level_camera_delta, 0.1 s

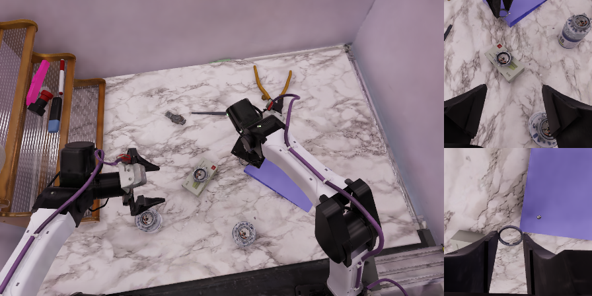R 61 822 318, 3 95 31, 87 13 -48, 33. L -172 722 209, 89 39 23, 24 4 -97, 77. Camera 891, -1 92 39, 100 1 0

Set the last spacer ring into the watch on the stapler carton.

R487481497509475502494 L465505466488487510501
